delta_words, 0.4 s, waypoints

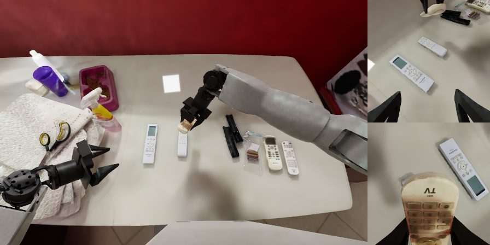R 13 643 301, -43 81 -40, -80 -14 58, 44. L -229 557 145, 67 58 47, 58 0 -81, 61. Base. Head 0 64. Camera 811, 0 90 43, 100 0 0

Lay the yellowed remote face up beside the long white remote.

R left 29 down 21 near 7 tipaway 11 ccw 10 tipright 6 close 44 L up 2 away 3 tipaway 0 open 1 E500501
